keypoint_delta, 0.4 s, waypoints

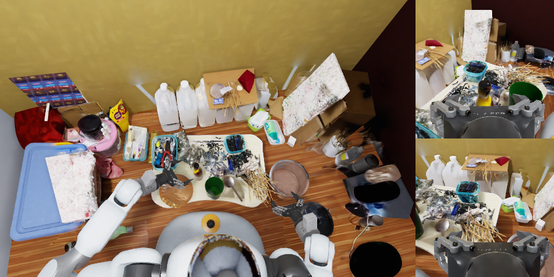R 360 1134 254, -22 59 78, 96 -1 28, 102. L -70 1104 361, 74 50 46, 53 1 -85, 102. Camera 1593, 2 90 43, 100 -2 0

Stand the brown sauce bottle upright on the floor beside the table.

L544529529475501539523502460
